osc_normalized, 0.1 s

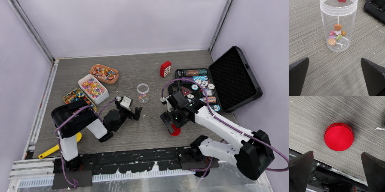R 141 -211 72, 27 17 -95, 51 -86 -1, 83. L 285 1 68, 82 -56 -11, -57 -82 -1, 91. Camera -194 -40 894, 54 -2 -84, -7 -100 -2

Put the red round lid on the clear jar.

[0.009, -0.002, -0.054, 0.004, -0.002, 0.000, -0.81, 0.000, 0.000, 0.000, 0.000, 0.000, 0.000, -1.00]
